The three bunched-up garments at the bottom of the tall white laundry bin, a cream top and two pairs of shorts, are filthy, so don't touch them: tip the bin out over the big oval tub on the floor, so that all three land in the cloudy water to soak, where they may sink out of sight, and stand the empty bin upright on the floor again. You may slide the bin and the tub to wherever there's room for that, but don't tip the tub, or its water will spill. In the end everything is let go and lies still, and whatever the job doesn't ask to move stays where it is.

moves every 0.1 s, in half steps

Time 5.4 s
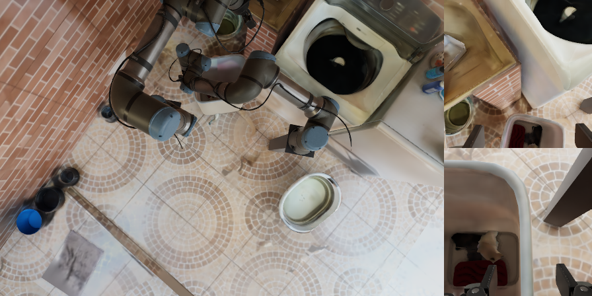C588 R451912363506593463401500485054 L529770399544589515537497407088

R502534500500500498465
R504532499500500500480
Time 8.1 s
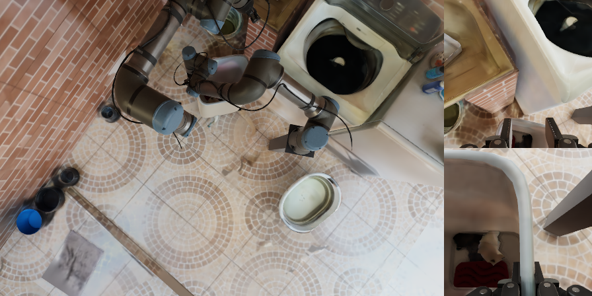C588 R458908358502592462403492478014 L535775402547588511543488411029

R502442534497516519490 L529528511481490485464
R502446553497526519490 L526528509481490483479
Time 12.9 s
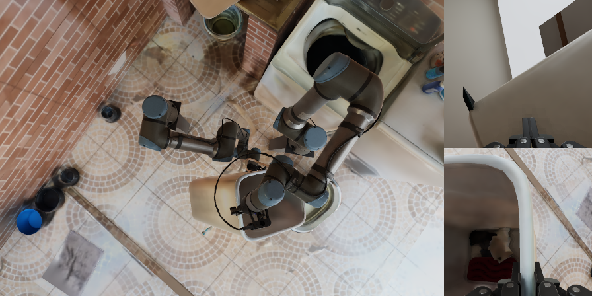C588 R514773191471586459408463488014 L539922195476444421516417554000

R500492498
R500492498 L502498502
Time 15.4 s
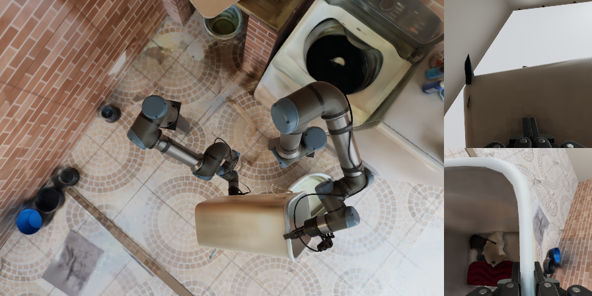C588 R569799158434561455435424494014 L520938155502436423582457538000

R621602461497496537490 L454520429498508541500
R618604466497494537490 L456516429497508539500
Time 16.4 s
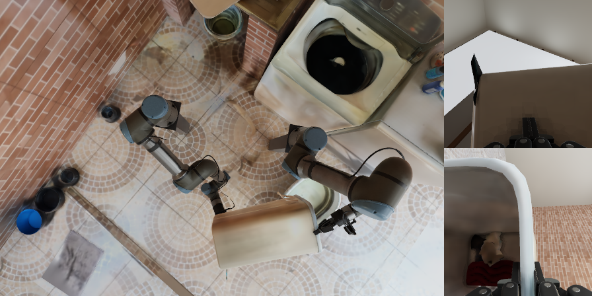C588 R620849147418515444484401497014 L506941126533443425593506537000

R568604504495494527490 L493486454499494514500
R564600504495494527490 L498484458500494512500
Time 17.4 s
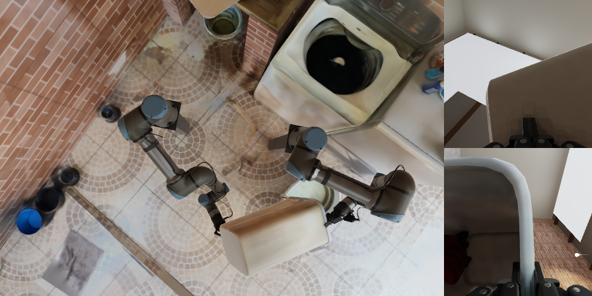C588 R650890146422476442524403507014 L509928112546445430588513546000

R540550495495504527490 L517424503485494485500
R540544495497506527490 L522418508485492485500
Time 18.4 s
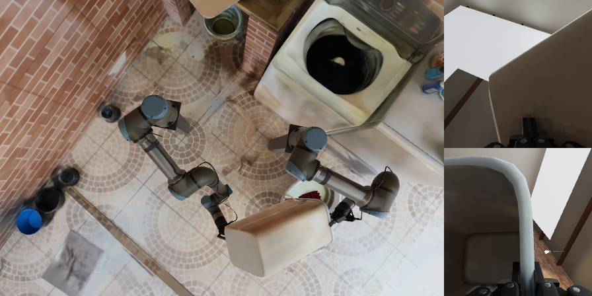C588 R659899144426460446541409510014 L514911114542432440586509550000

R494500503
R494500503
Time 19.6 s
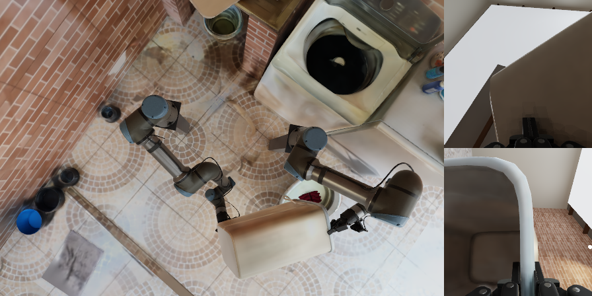C588 R641859143416491446509400502014 L506916119516430431587477544000

R417358501507502462490 L501538526514502475500
R409360505509502462490 L509538529514502477500
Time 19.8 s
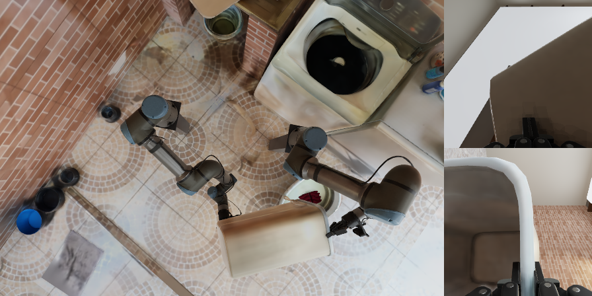C588 R634846143415503447496400500014 L506919121510432428585468542000

R405364506507500462490 L512536530514500475500
R400368509509500460490 L520534533514500475500
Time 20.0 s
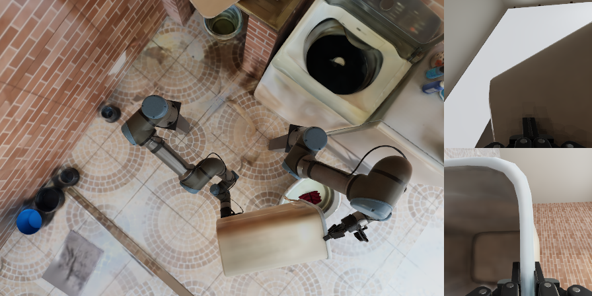C588 R625834144417515447484401497014 L508922124505435425582460540000

R396374509507500460490 L525534534514500475500
R390380512509498460490 L533534536514500477500
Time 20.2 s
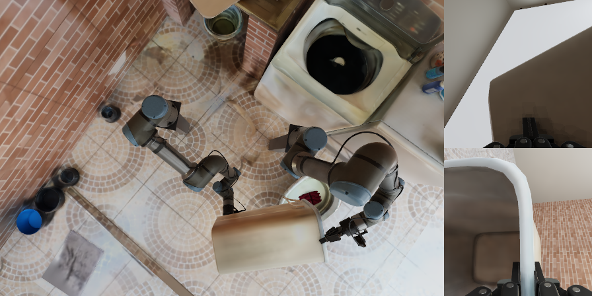C588 R616823144419527447471404495014 L510925127500438422579452538000

R387388517507498462490 L540532537514498475500
R386398519509496462490 L546530540514496475500
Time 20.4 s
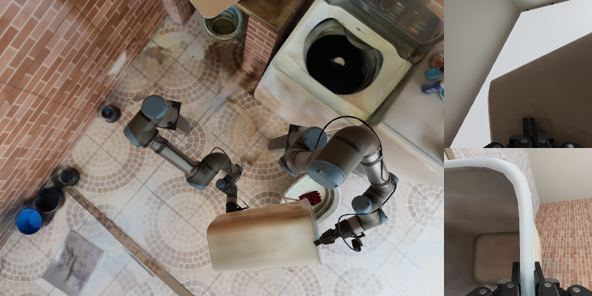C588 R606812146424538447459409493014 L514928130495442419575444536000

R388406521507496464490 L551526541514496475500
R384418524509494464490 L555526543514496477500
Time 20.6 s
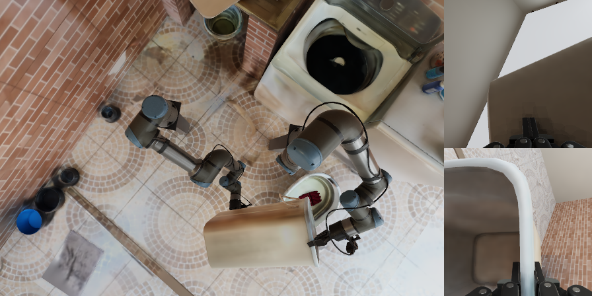C588 R598806147429546447451413490014 L518930133493445417571439535000

R382424524509494464490 L559522544514494475500
R379438527511492461490 L564522547513494473500
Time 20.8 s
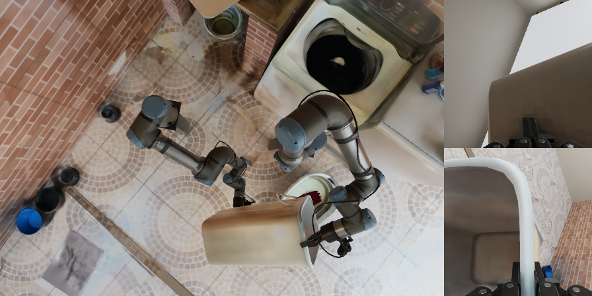C588 R585797150438558448439422486014 L525933138490450414564430533000

R379446529509490462490 L571520552513494471500
R375462530511484461490 L578524559515492471500
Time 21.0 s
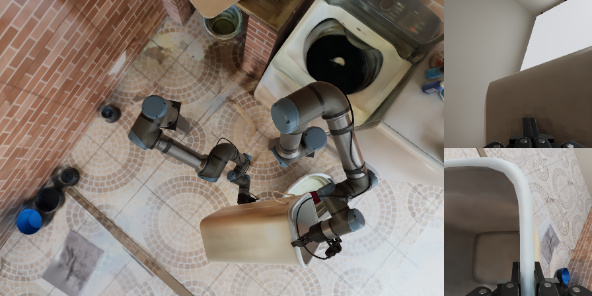C588 R574793152447567448430431482014 L532934143487455412556423531000

R373472528511482461490 L580532566517490472500
R372498522513478461490 L581540576520490478500
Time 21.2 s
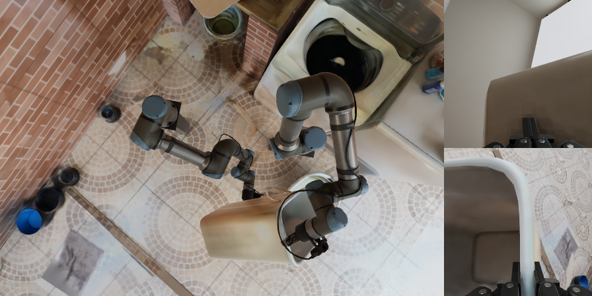C588 R562791155459575447424441475014 L539937149487461409549417528000

R377516517513476461490 L585542582521490482500
R382550512516472464490 L578560591521490494500
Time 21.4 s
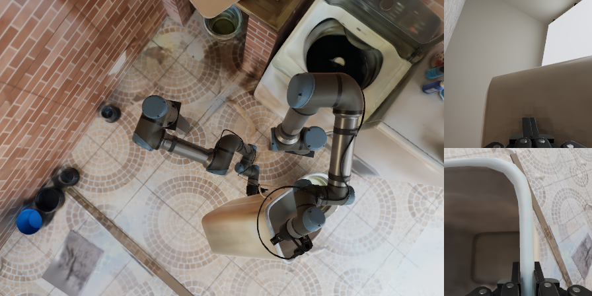C588 R551793156473581448419451466014 L547941157488468406543413524000

R386568511514472467490 L573574596521488504500
R408590509512480477490 L557590597519490525500
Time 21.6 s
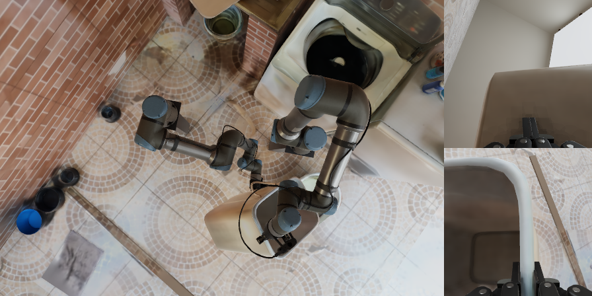C588 R544798157483585450419459459014 L552946163490472404543412521000

R424596506508486486490 L546600595515490536500
R449620497503502495490 L538598595508486543500
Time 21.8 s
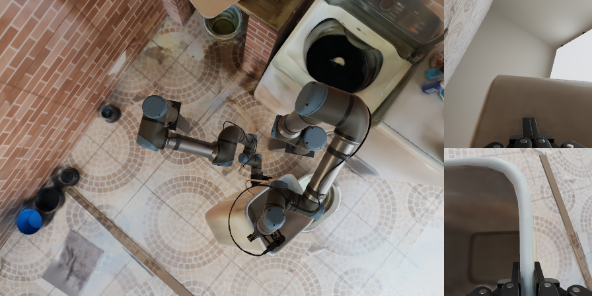C588 R537806158490587451419465454014 L557954172496477403552416518000

R456642492502512498490 L543588598503482540500
R471662489502524498490 L538576597501482536500
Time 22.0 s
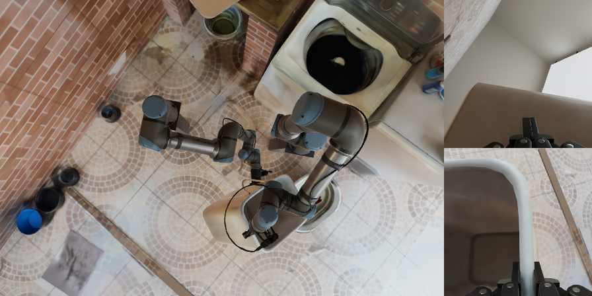C588 R532822157488587452416466457014 L563963183507478403563425521000

R473664487502528498490 L536572593500482535500
R476668490502534498490 L528562584498484533500
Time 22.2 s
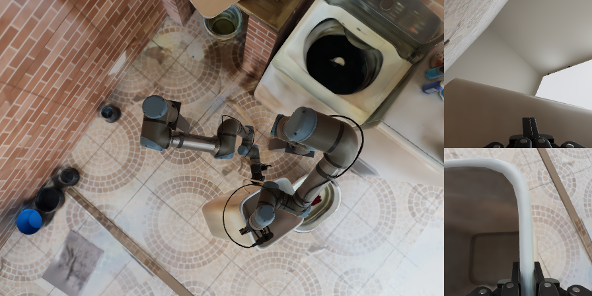C588 R529836156485587454412466465014 L566969191514479403569432524000

R478666492502534498490 L525556577496482533500
R473668499502536498490 L515550566494484532500
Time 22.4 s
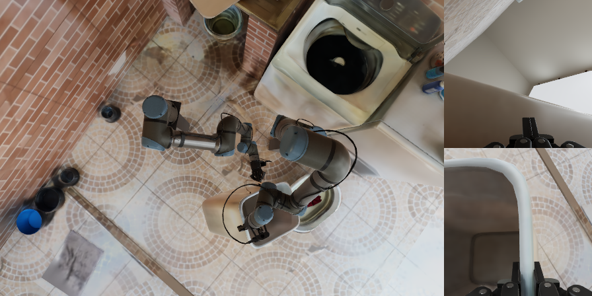C588 R527848155481587455410467473014 L568973196519480404573437528000

R468666502502536498490 L513544557493486530500
R455656508500536500490 L503538546495488525500
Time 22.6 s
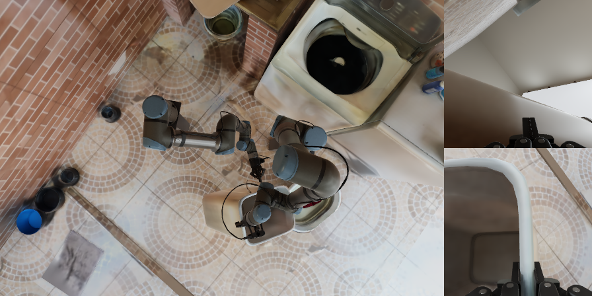C588 R524866155476588459407467486014 L570977203527480406577447534000

R445644512500534500490 L501534538494490522500
R427614512498526502490 L495526529495490515500
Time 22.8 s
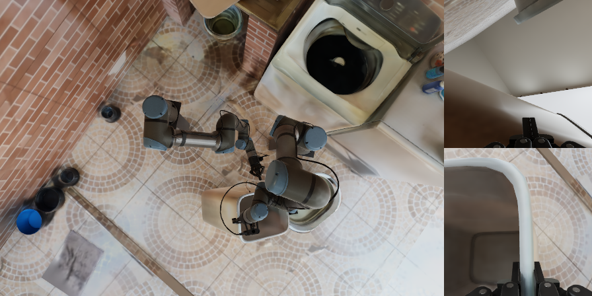C588 R520876156472588460406467493014 L570979206531480407579451536000

R414594510500520502490 L498522523494494513500
R393564504500512500490 L493518516498496509500
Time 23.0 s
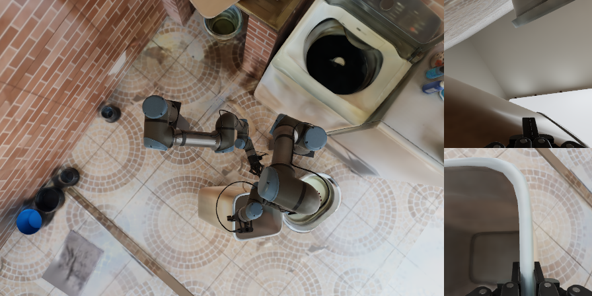C588 R513885157469587462406466500014 L571981208534480408580454539000

R380550500501508496490 L494518513498496509500
R370530502501502494490 L494512511499496506500
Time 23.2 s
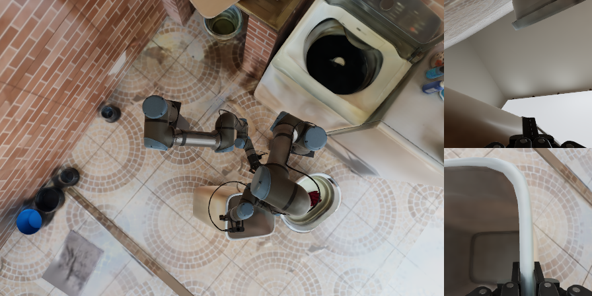C588 R499890156469588463405468503014 L571982209535480409580457541000

R369522504500500492490 L492514510497496507500
R367514509500498492490 L489512508
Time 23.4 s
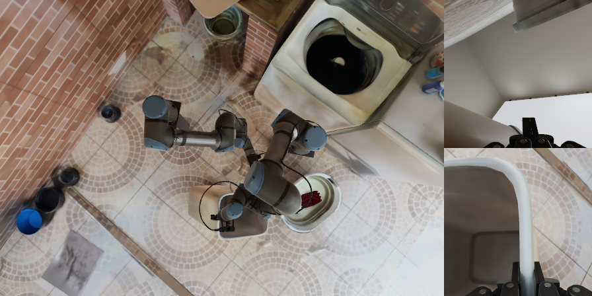C588 R490891157470588463405469502014 L570983210536480409581458541000

R366512511500498490490 L493510507497498505500
R374518510500498488490 L491512508
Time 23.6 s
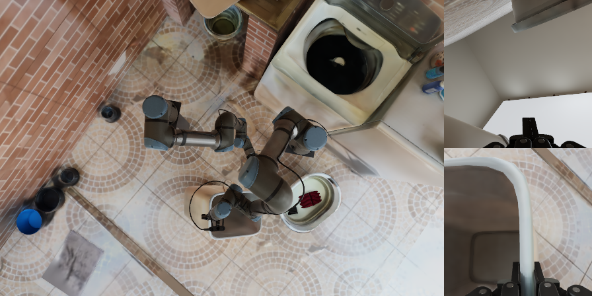C588 R478892157473589463404472502014 L570983211537480409581459542000

R377524507499500486490 L489514508497496505500
R378532502501502484490 L489512508
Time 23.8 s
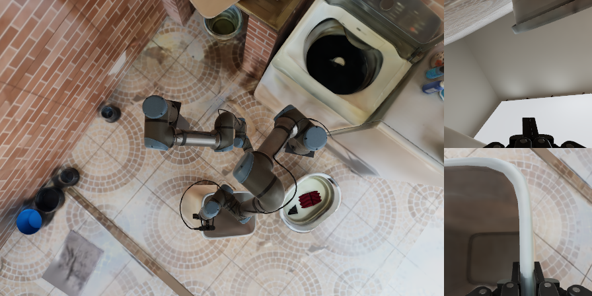C588 R463894157478590462403477502014 L570984212539479410581460544000

R375538505501502484490 L491510506499496504500
R375544507501500484490 L489510504
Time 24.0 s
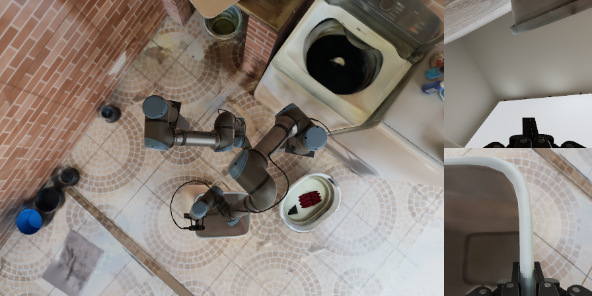C588 R451897157482591463402482503014 L569985212540479411581461545000

R379544508501498486490 L491510504
R390548509501500486490 L495506505
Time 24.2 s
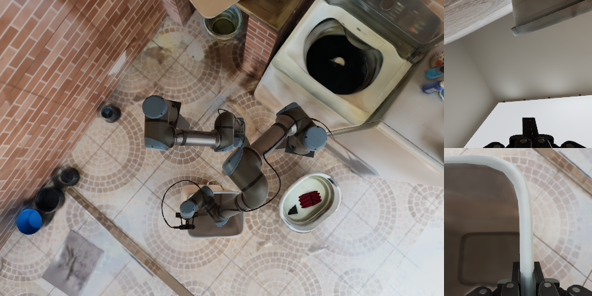C588 R440900158486592463401486502014 L569985213540480411581462545000

R400548509501500486490 L494506503498500502500
R414548506499500486490 L491508504
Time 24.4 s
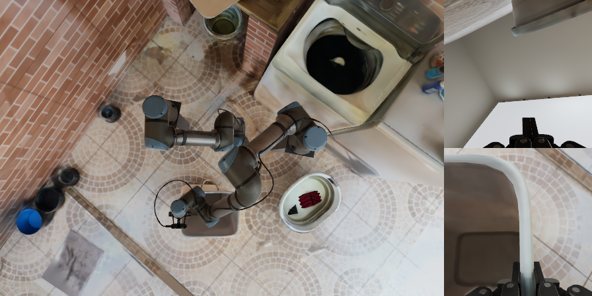C588 R431904158490592463401490502014 L569985213540479411581462545000

R423546504500500488490 L492508501
R434544504500500490490 L492508501
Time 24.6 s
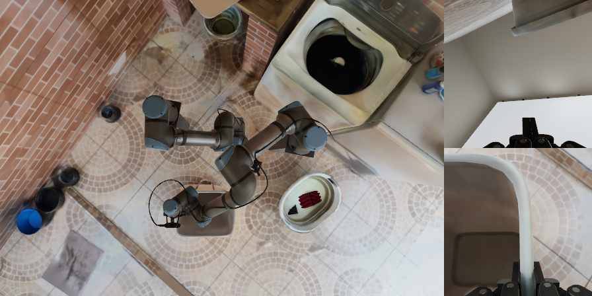C588 R424907158493592462400493502014 L569986213540479411581463545000

R442544503502500489490 L492506501
R452540503502500491490 L492506501498498502500
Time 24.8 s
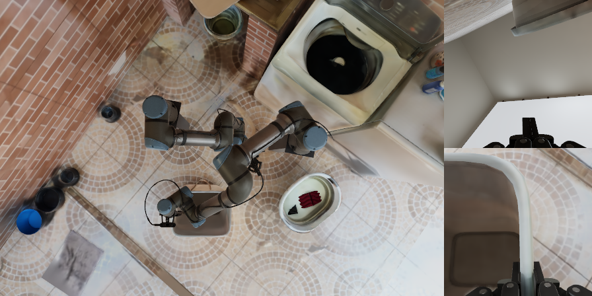C588 R418910158495593462400495502014 L568986214540479411581463545000

R458538504500500492490 L492506501
R467534506500500492490 L494506501
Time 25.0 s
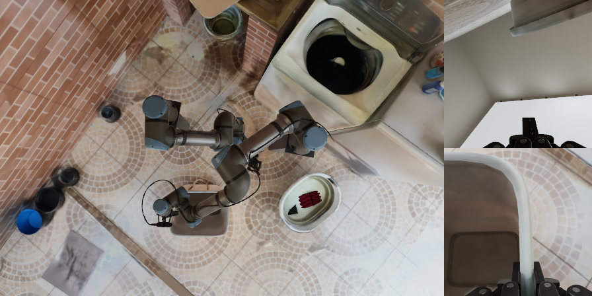C588 R415911158496593463400497503014 L569986214541479411581463546000

R471534508500500492490 L491506498
R487526508 L491506498
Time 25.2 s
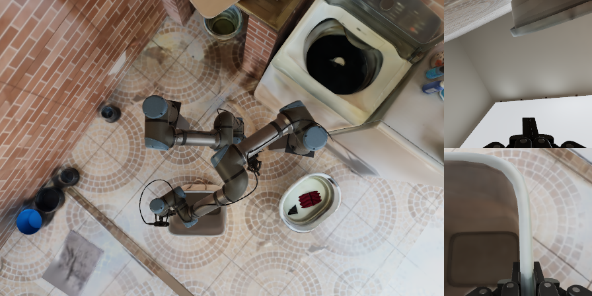C588 R411913158498593462400499502014 L568986214541479411581463546000

R499518506 L494504499
R507512505 L494504499
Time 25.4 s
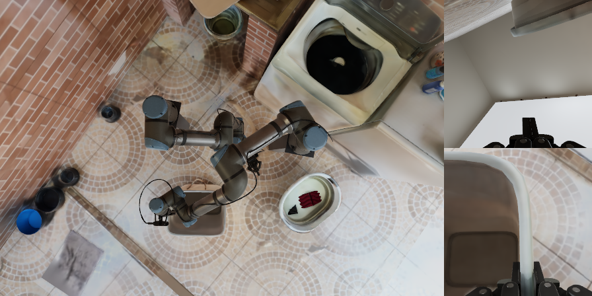C588 R410915159498593462400499503014 L568986214541479411581463546000

R507508503 L494504499
R505508503 L496504499
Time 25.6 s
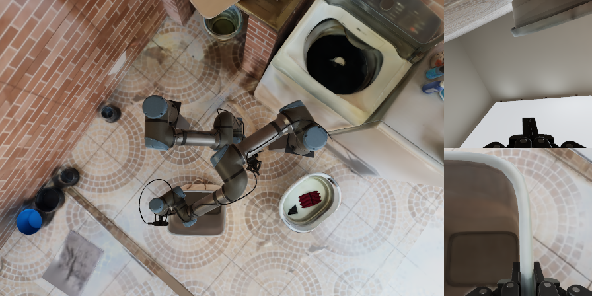C588 R410915159499593462400500503014 L568986214541479411581464546000

R505510503
R505508503
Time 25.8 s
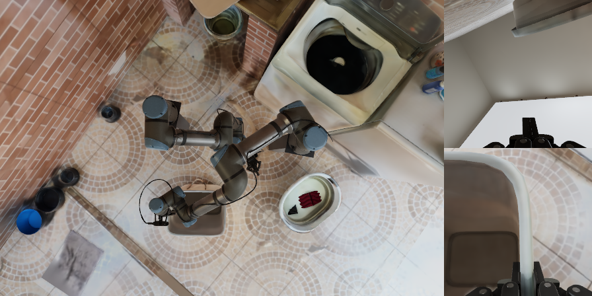C588 R411915159499593462400500503014 L567987214541479411581464546000

R505508503
R505508503
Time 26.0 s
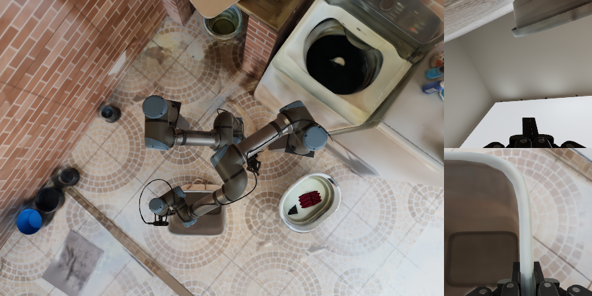C588 R411915159499593462400500503014 L567987214541479411581464546000

R505508503500500498540
R505506503500500498540
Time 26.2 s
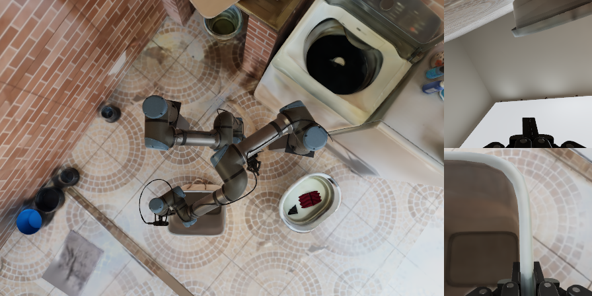C588 R411915159499593462400500503019 L568987214541479411581464546000

R505506503500500498540
R503504504502500500540
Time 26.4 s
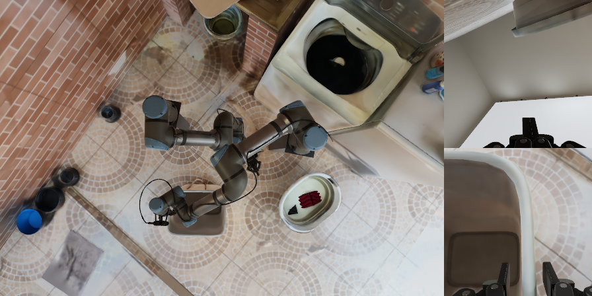C588 R411915159499593462400500503043 L568987214541479411581464546000

R503486506502500500534
R501470508502500500521
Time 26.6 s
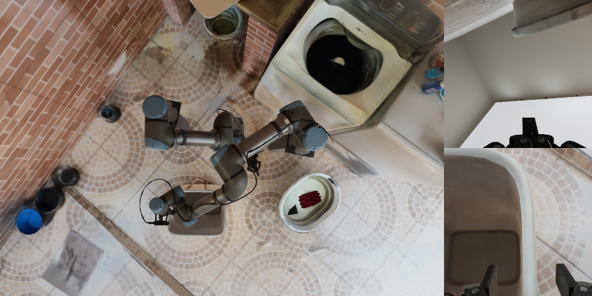C588 R411915160499593463400500503066 L568987214541479411581464546000

R500428512500500500509
R497400517
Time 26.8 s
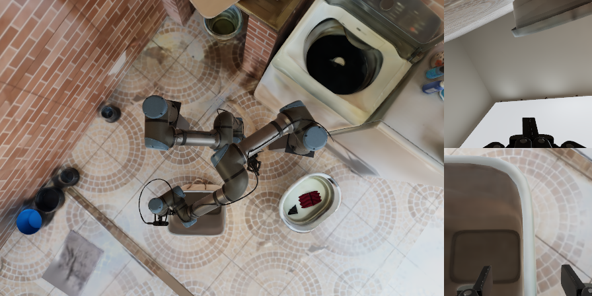C588 R411909161499593463400500503070 L568987214541479411581464546000

R498380523
R500380520
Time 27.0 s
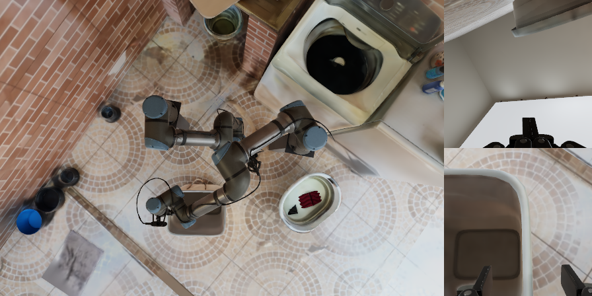C588 R411898163499593463400500503070 L568987214541479411581464546000

R499404516
R500428512
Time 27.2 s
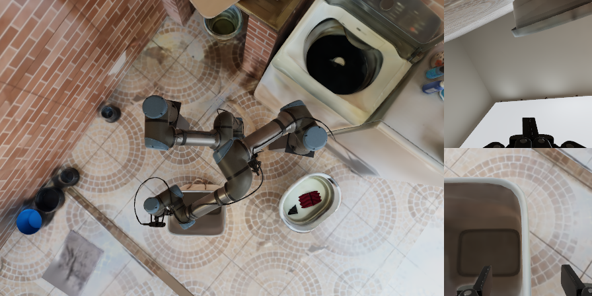C588 R411890164499593463400500503070 L568987214541479411581464546000

R499462506
R500480502
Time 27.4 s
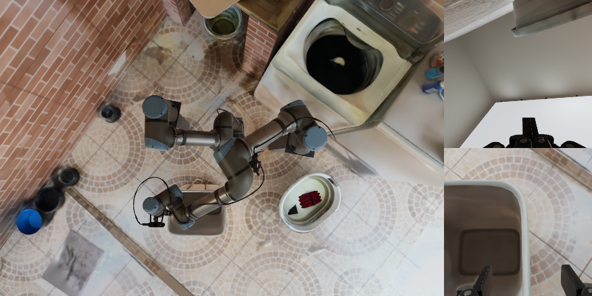C588 R412887165499593463400500503070 L568987214541479411581464546000

R498494500
R498496500
R498496500
R498496500
R500496500
hold
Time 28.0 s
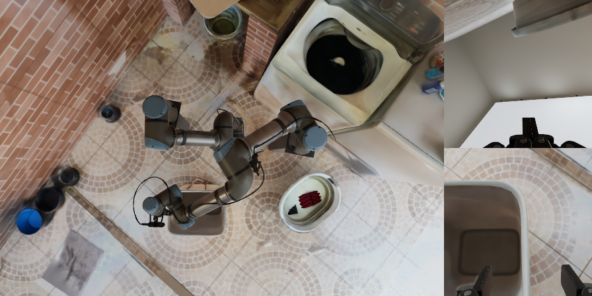C588 R411887165499593463400500503070 L568987214541479411581464546000

hold
hold
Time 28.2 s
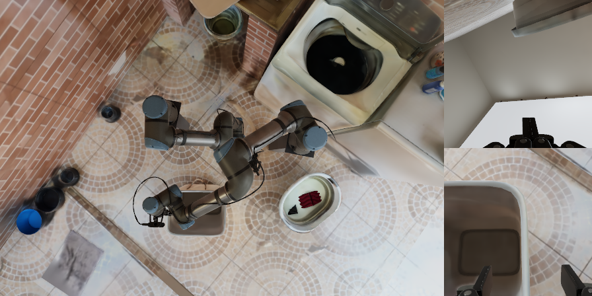C588 R411886165499593463400500503070 L568987214541479411581464546000

hold
hold
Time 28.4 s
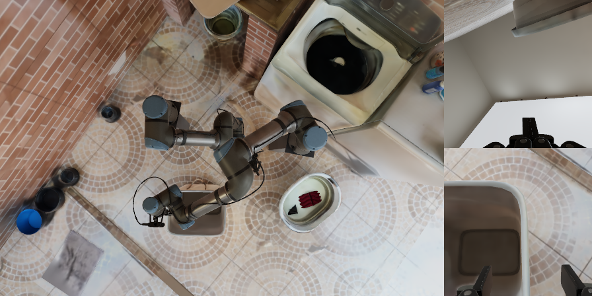C588 R411886165499593463400500503070 L568987214541479411581464546000

hold
hold
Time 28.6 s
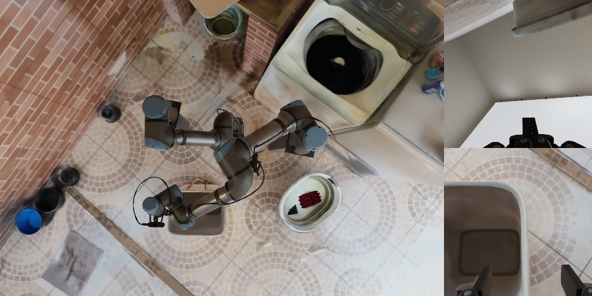C588 R411886165499593463400500503070 L568987214541479411581464546000

hold
hold
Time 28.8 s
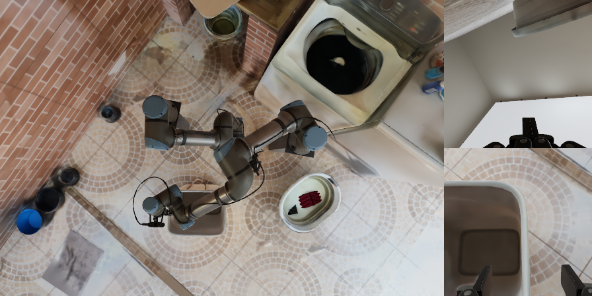C588 R411886165499593463400500503070 L568987214541479411581464546000

hold
hold
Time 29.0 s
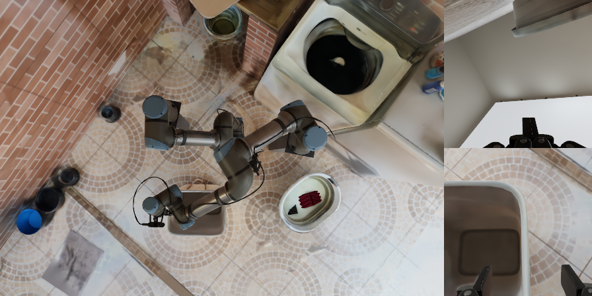C588 R411886165499593463400500503070 L568987214541479411581464546000

hold
hold
